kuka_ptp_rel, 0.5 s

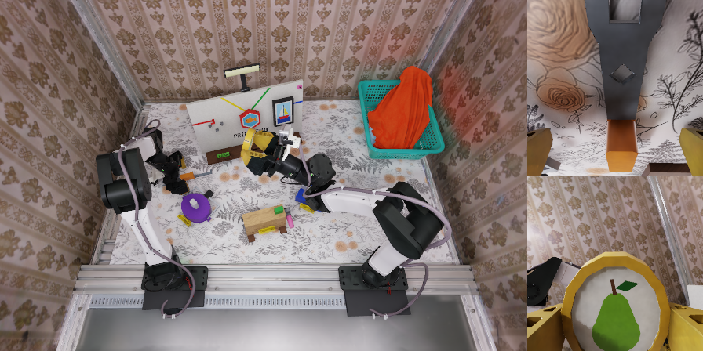R joints 43 92 45 70 -23 28, 274 59 335, 34 87 35, 92 -23 -31, 66. L joints 10 115 73 -48 19 -93, 357 324 15, 7 -33 -94, 97 26 -1, 92. Camera -165 4 949, 49 2 -87, 0 -100 -3

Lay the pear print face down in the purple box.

R: PTP_REL {A1 -0.11, A2 13.49, A3 11.30, A4 1.12, A5 -5.79, A6 7.71}
R: GRIP(55.9)
L: PTP_REL {A1 2.17, A2 -4.76, A3 5.48, A4 -9.85, A5 1.44, A6 3.12}
L: GRIP(92.8)
